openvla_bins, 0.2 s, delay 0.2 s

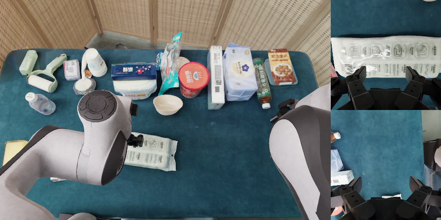R 276 72 560, -4 36 93, -17 92 -36, 85. L -136 103 714, -4 34 94, 99 16 -2, 70. Camera 852, 2 -36 -93

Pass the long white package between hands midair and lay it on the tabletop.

128 128 128 128 128 128 255 128 130 133 129 129 128 210
